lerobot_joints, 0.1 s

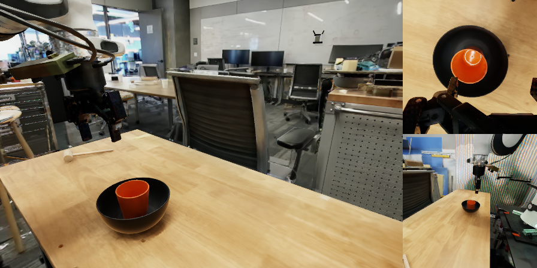R joints -2 -12 7 -147 -8 137 -4, 441 16 211, 4 -14 -99, -26 96 -14, 83. Camera 229 -445 389, 72 60 -33, 64 -77 0
{"j1.pos": -2.0, "j2.pos": -11.9, "j3.pos": 7.2, "j4.pos": -146.9, "j5.pos": -8.4, "j6.pos": 136.6, "j7.pos": -4.0, "grip.pos": 100}

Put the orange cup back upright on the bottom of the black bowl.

{"done": true}
